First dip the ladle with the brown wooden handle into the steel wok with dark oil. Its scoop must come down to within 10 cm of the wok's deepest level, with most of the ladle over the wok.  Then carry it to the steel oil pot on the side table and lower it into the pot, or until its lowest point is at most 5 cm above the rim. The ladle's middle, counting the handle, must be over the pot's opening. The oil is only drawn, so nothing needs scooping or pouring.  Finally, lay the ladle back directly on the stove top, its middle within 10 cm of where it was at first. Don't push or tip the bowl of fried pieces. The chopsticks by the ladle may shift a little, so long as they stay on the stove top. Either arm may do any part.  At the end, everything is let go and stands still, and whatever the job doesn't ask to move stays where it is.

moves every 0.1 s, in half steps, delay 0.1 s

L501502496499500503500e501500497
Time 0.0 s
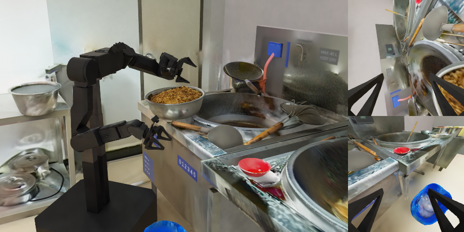C520 R495668621588537471468502405099e381679649 L529610726587538469465593514099e491615815

L500504483495504508500e508496493
L495516463488508519500e515494484
L498524448483508530500e525492474
L498526430480510537500e533488462
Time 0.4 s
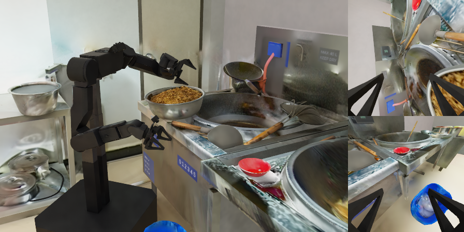C520 R495668621588537471468502405099e381679649 L527613722582545463456589510099e492614814

L496528419476510545500e539484456
L496532414476506551500e542478451
L497532411478500555500e545472443
L497536411481496558500e546466439
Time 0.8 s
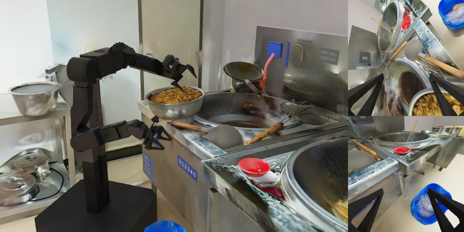C520 R495668621588537471468502405099e381679649 L524620706559562449427568498099e498611806

L503538414483490559500e544460435
L512540421488482560500e543456431
L521544429495474555500e542450427
L529546440501466551500e537444427
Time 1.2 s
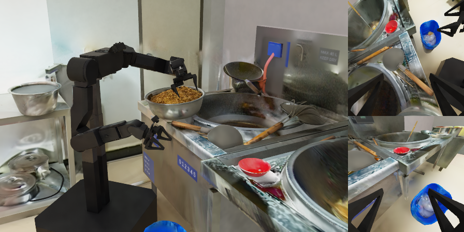C520 R495668621588537471468502405099e381679649 L522629690531577444405526483099e506604794

L536550453506460547500e533440426
L546550468512454538500e527438428
L552550485517450530500e521438430
L555546499519450523500e516438434
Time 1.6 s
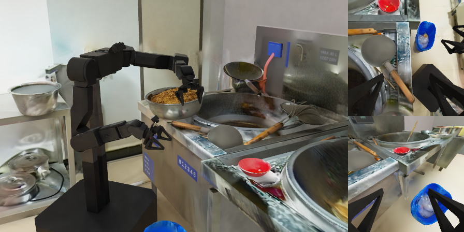C520 R495668621588537471468502405099e381679649 L526640682517587454411494455099e512594781

L557538511521450516500e512438438
L559530523522450509500e507440444
L555520527521456505500e503446450
L549512529520462501500e501452457
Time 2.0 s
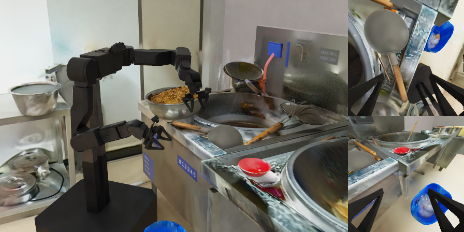C520 R495668621588537471468502405099e381679649 L535650686517595474434491425099e515584770

L544504528518468498500e500460464
L535496521512478498500e499468473
L525492510507486495500e498478482
L516490503502494495500e498486490
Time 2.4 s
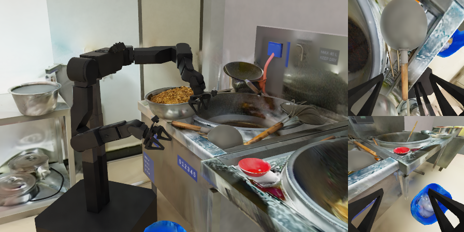C520 R495668621588537471468502405099e381679649 L540653692519597487450498413099e515578765

L507490495
L507490495
L507488495
L507488495
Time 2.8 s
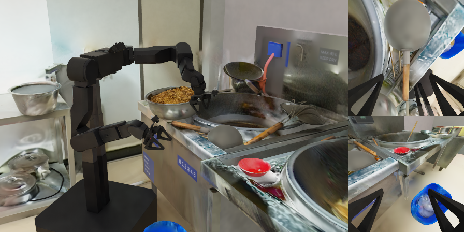C520 R495668621588537471468502405099e381679649 L541653692519597488452499412099e515577764

L507488495
L504492494
L503498497
hold
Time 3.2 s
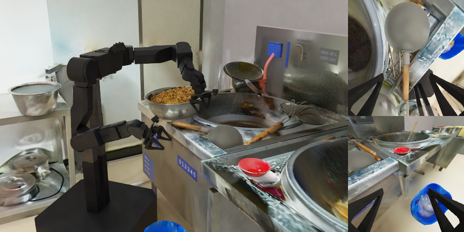C520 R495668621588537471468502405099e381679649 L542652692521597488452500413099e514577764

hold
hold
hold
L492516503500500500460
L486534507500500500460
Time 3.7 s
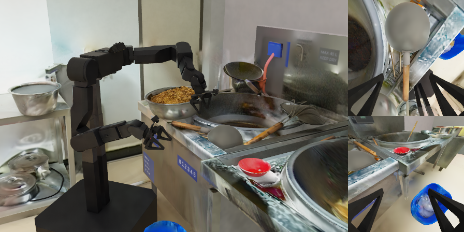C520 R495668621588537471468502405099e381679649 L542652692521597488452500412092e515577764

L471562513503500503465
L457582518504502505485
L452584520503504508500
L457578518502504506500
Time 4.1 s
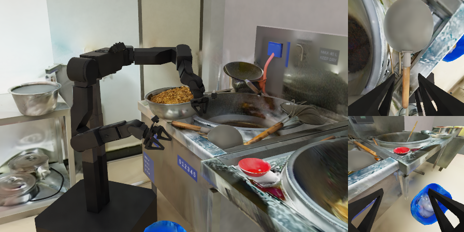C520 R495668621588537471468502405099e381679649 L540659692523597488453501412049e515581764

L472570517
L476560517
L483554517503502503495
L490546512501502502495
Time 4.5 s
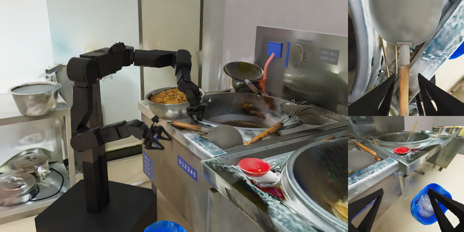C520 R495668621588537471468502405099e381679649 L536670693522597488452500412048e515589763

L490548512
L493542515
L498534513503498501492
L500530511502498499492
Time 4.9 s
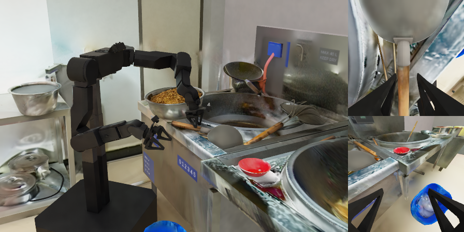C520 R495668621588537471468502405099e381679649 L535675694521597488451500413042e515593763

L498532511
L493532511
L495526508
L495526508
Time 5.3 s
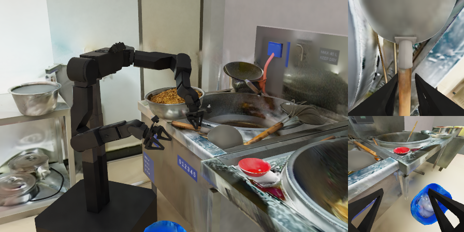C520 R495668621588537471468502405099e381679649 L535678694521597488452500412036e515594763

L494528507
L494526507
L493522505
L492516503
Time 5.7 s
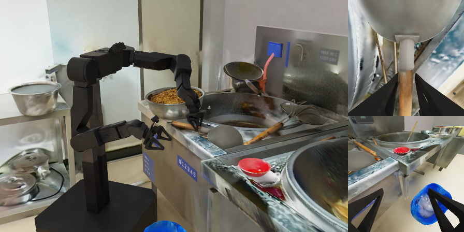C520 R495668621588537471468502405099e381679649 L536680695521597488452500412036e515596763

L492516503
L493514505
L493514505
L492512503
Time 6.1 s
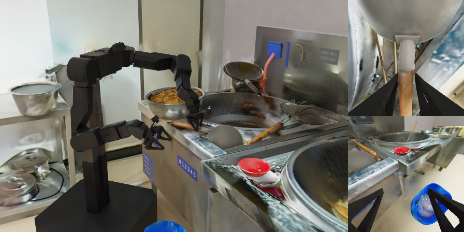C520 R495668621588537471468502405099e381679649 L535681695522597489452500412036e515596763

L496506501
hold
hold
hold
L500500500500500500463
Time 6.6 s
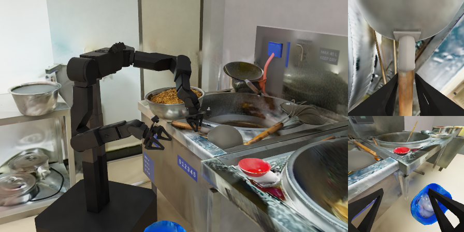C520 R495668621588537471468502405099e381679649 L535682695521597489452501412036e515597763

L498500501500500500463
L500500500500500500471
L498500501501500502471
L500500500500500500471
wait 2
L499494498
L501486497
L502468489498496501490
L505452483498492501490
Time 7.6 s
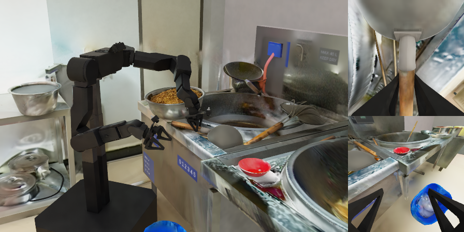C520 R495668621588537471468502405099e381679649 L535682695521597489452501412029e515597763

L509438478499490498490
L518420472497490497490
L529404468496490495490
L535396468493492494490
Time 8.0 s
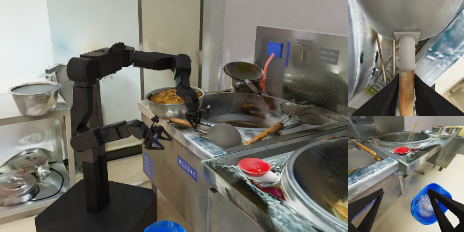C520 R495668621588537471468502405099e381679649 L533675693518598493457502410029e515593760

L543392465493494492490
L547392466493496494490
L554386461493496494490
L560384461495496493490
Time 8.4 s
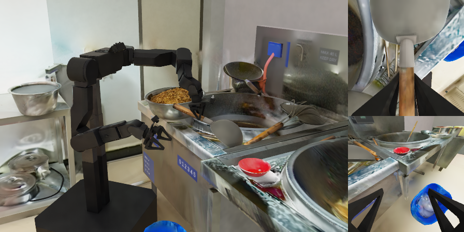C520 R495668621588537471468502405099e381679649 L538660689519598494460502409029e515583757

L559380464495498493490
L556380467495498493490
L544376480495496493490
L536372487497496492490
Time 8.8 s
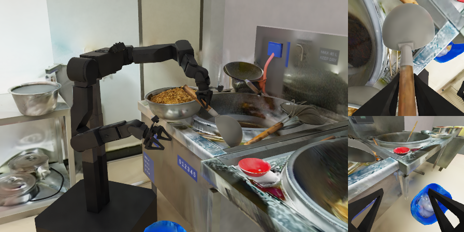C520 R495668621588537471468502405099e381679649 L546642683518598493460501408029e513571753

L528386490497498492490
L527398486495498491490
L517432489495498493490
L512458493495498493490
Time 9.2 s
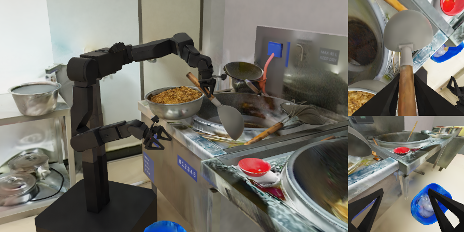C520 R495668621588537471468502405099e381679649 L549628682519598493460502408029e511562752

L509470495496498495490
L507470495496500495490
L509470495496500495490
L509470495496498495490
L507472495496498495490
L507478495
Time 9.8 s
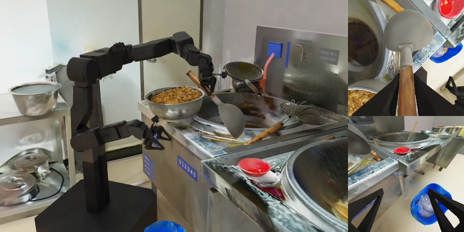C520 R495668621588537471468502405099e381679649 L550625682520598493461501408029e511560752

L501490497
L499496498
L499496496
L499496498
L499496498
hold
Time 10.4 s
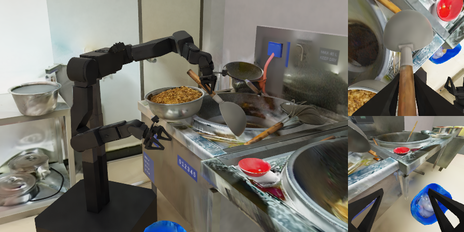C520 R495668621588537471468502405099e381679649 L551624682521597492461501408029e510559752

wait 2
L511486519500496500490
L523474540502492499490
L537468561504488499490
L546472579504484499490
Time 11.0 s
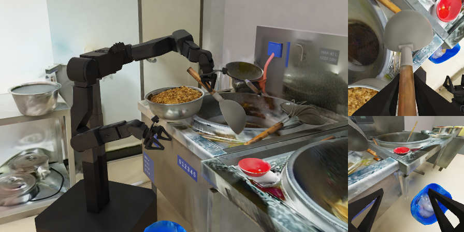C520 R495668621588537471468502405099e381679649 L551620684521597492462501407029e510557753

L547480583504482499490
L544492584506482500490
L543498582507484502490
L545500582507484502490
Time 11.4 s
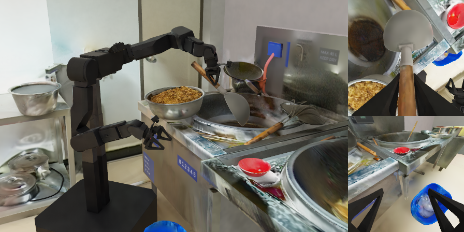C520 R495668621588537471468502405099e381679649 L558616696520598496471502404029e508554761

L548510585506482500490
L548516585504482499490
L544522584503482501490
L541536583503484503490e502512529
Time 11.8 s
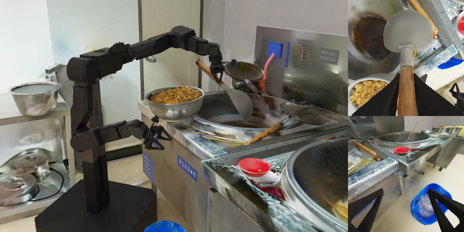C520 R495668621588537471468502405099e381679649 L565615709520598498480502402029e508554767

L538550582504486505490e505520526
L532556582505486507490
L528566577503486509490
L525576574505488513490
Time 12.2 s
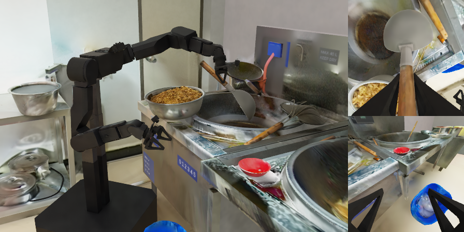C520 R495668621588537471468502405099e381679649 L572620720519598499487502401029e508556772

L522580571505490515490
L520582572505488513490
L518580572505486513490
L515580571505488513490
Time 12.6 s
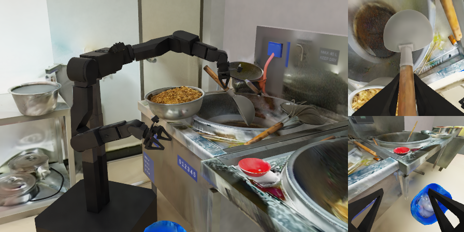C520 R495668621588537471468502405099e381679649 L576630730513599501491502400029e510563774

L515584569507490512490
L510586569507490512490
L508586569507488512490
L506586570507488512490
